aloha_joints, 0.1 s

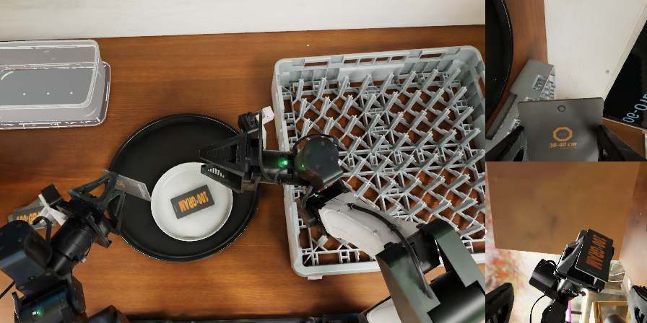R joints 27 93 39 63 -58 95, 280 58 265, 8 99 10, 6 9 -99, 79. L joints 28 32 24 -14 51 -82, 251 224 230, 86 -45 -25, 30 4 95, 49. Camera 23 -7 900, 37 1 -93, -3 -100 -2
[0.482, 0.564, 0.414, -0.250, 0.891, -1.432, 0.52, 0.475, 1.629, 0.684, 1.107, -1.004, 1.659, 0.85]

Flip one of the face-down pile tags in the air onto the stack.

[0.425, 0.399, 0.328, -0.192, 1.087, -1.451, 0.49, 0.549, 1.800, 0.771, 1.223, -1.175, 1.879, 0.84]
